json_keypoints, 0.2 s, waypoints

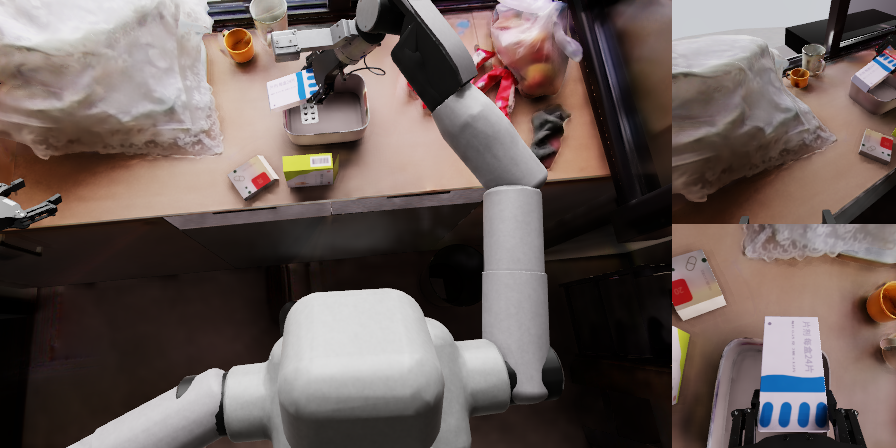R 588 37 139, 13 49 -86, 98 7 18, 58. L 365 527 223, 70 -40 -59, -49 -87 1, 70. Camera 75 34 906, 26 -3 -97, -10 -99 0
{"right": {"points": [572.0, -21.3, 243.0, 549.2, 34.3, 132.0, 626.0, 39.5, 146.4]}, "left": {"points": [281.3, 575.8, 294.2, 342.6, 488.1, 223.5, 387.1, 566.8, 222.3]}}

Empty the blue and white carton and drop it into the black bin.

{"right": {"points": [573.7, -23.2, 245.8, 553.8, 31.0, 134.0, 627.9, 35.8, 148.7]}}
